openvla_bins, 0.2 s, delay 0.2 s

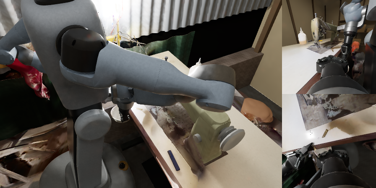R -93 135 1054, -14 53 84, 22 84 -49, 3. L -69 33 1075, 83 52 -19, -51 58 -64, 0. Camera 754, 0 -74 -67

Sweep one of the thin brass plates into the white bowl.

128 128 128 128 128 128 0 124 133 122 128 132 131 0
